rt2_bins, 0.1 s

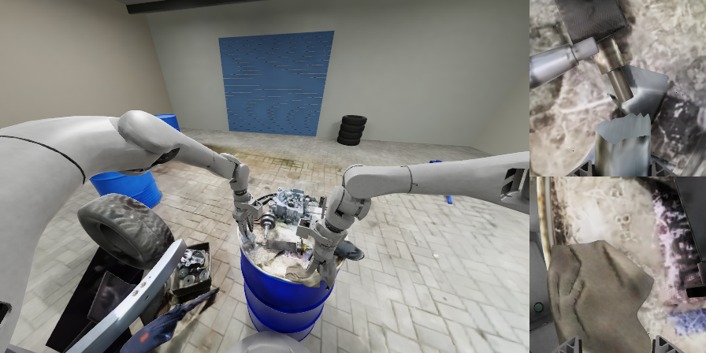R 383 -151 72, 5 13 -99, 91 -41 0, 44. L 554 105 45, -6 -8 -100, -85 53 1, 34. Base. Camera 52 23 669, 86 0 -51, 0 -100 0

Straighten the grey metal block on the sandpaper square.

0 128 128 128 128 128 128 162 129 129 129 128 128 142 205 128 128 128
